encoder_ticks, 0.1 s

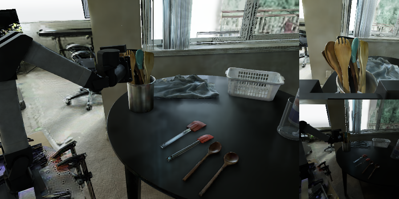R joints 1 96 57 35 -38 -8, 482 110 218, 77 64 -6, 64 -76 10, 33. Camera 25 -575 518, 58 68 -46, 76 -65 -2
2061,3145,2697,2443,1612,1954,33

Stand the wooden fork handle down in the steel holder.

2051,3115,2677,2443,1596,1952,33
